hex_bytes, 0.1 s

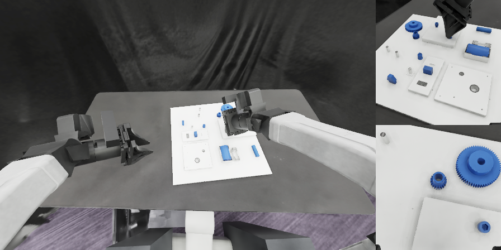R 166 506 294, -17 81 56, 96 0 28, 32. L -153 417 180, 81 43 41, 45 0 -89, 35. Camera 547, -3 84 54, 100 4 0

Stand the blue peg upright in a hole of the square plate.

80380280480080080091C800800800800800800870
